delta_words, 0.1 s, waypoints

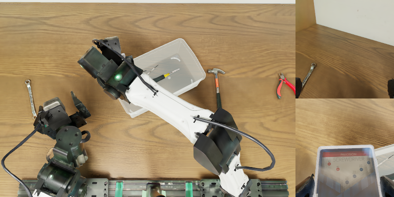R -97 714 346, -9 77 63, 98 -5 21, 69. L -258 687 215, -42 20 88, 90 -5 44, 93. Camera 903, 0 95 31, 100 0 0

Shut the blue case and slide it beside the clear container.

R left 52 down 15 near 11 tipaway 3 ccw 4 tipleft 1 close 10 L left 43 up 7 near 7 tipnear 2 ccw 1 open 1
